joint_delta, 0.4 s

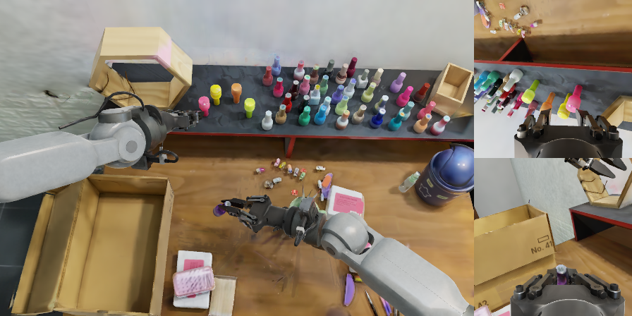R joints -40 37 -26 101 52 -6 -24, 433 29 157, 31 89 -33, 90 -39 -20, 16. L joints 131 47 -77 -100 45 -2 18, 627 105 272, 62 -40 -67, 22 92 -33, 42. Camera 109 -12 1076, 44 1 -90, 2 -100 0

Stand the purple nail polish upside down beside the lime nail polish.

R451499547465618615430484 L484415479453449480436501
